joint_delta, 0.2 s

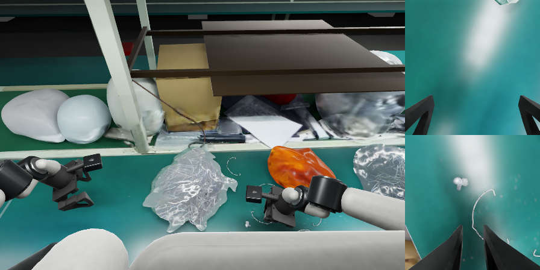R joints -4 69 -48 -138 -6 53 -35, 314 -145 58, 6 25 -97, 97 -24 0, 22. L joints 47 76 48 -123 10 22 -71, 369 401 118, 13 -28 -95, -91 -42 0, 89. Torso joints 672. Base. Camera 63 59 672, 70 -1 -71, -1 -100 0

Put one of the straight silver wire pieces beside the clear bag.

R480494468521514490520501 B500500500
